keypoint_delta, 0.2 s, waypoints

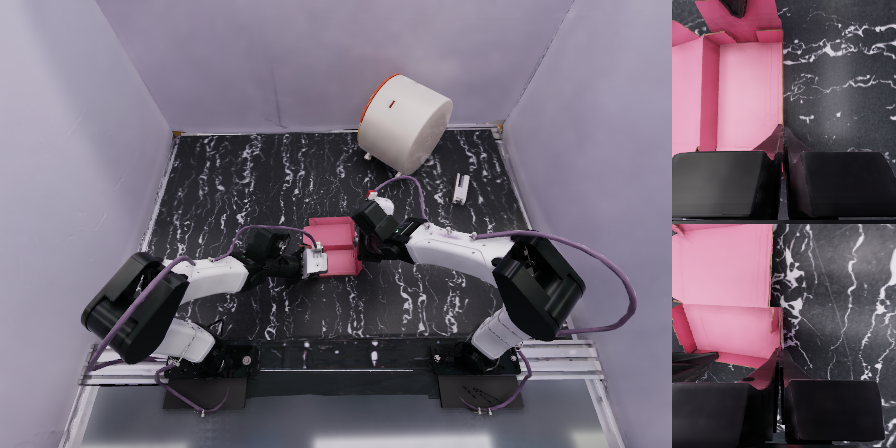R 64 800 385, -24 85 48, 97 25 4, 1. L -56 828 334, 81 57 11, 4 13 -99, 1. Camera 856, 0 86 51, 100 0 0

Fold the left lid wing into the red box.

R499500502508502501500499500 L500499499500501506500502497
